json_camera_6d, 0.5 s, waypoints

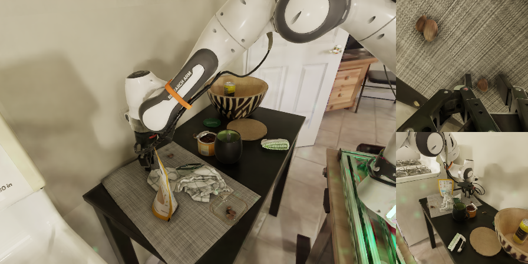R -180 122 807, -2 84 54, -9 54 -84, 38. Camera 542, -4 -84 -54
{"arm": {"position": [-0.180, 0.122, 0.807], "rotation": [0.996, 0.065, -0.060, -0.086, 0.536, -0.840], "gripper": 0.038}}

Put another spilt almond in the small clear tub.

{"arm": {"position": [-0.181, 0.121, 0.807], "rotation": [0.996, 0.066, -0.059, -0.086, 0.538, -0.839], "gripper": 0.034}}
